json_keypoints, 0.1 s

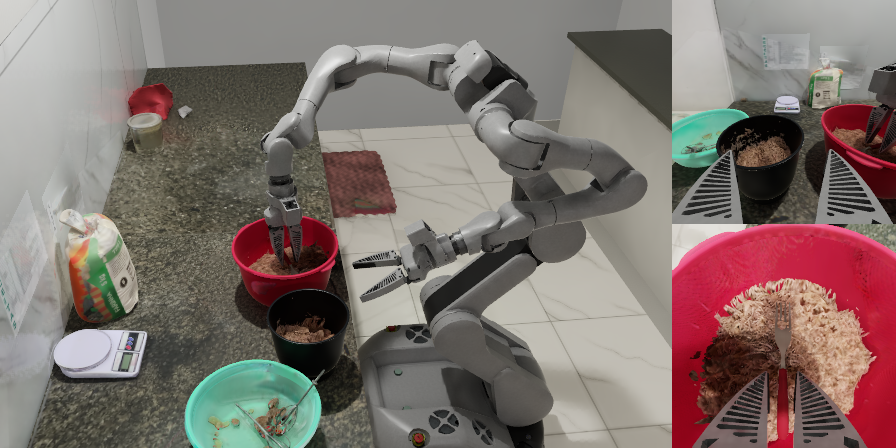R 502 -3 99, -4 14 -99, 96 27 0, 34. L 335 268 220, 93 1 -37, 0 -100 -2, 119. Camera 536 1569 1289, -9 -82 -56, -99 11 0
{"right": {"points": [506.9, -19.3, 217.5, 475.8, -10.4, 98.9, 527.9, 4.4, 98.7]}, "left": {"points": [223.6, 266.6, 264.8, 335.3, 198.3, 219.2, 334.8, 337.1, 221.5]}}

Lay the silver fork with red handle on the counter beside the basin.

{"right": {"points": [507.0, -19.1, 216.4, 477.3, -9.9, 97.7, 526.8, 4.1, 97.5]}}
